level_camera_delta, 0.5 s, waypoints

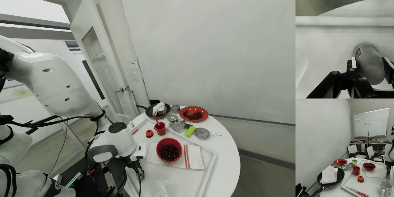R -191 542 265, -2 100 -1, -67 0 74, 37. Camera 592, -10 38 92, 97 25 0

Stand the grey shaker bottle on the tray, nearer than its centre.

R510500501502500497463
